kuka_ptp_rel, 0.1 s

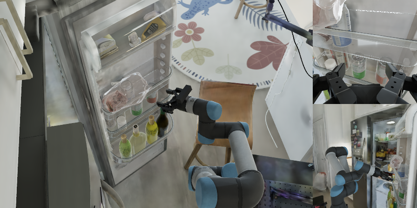R joints -221 -119 145 -167 -40 -31, 463 30 1112, 88 26 -39, 28 -96 1, 76. Camera -283 703 2588, 42 -35 -84, -65 -76 0

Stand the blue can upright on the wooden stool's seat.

PTP_REL {A1 -0.33, A2 1.24, A3 -3.88, A4 9.36, A5 1.46, A6 -7.41}
GRIP(76.2)
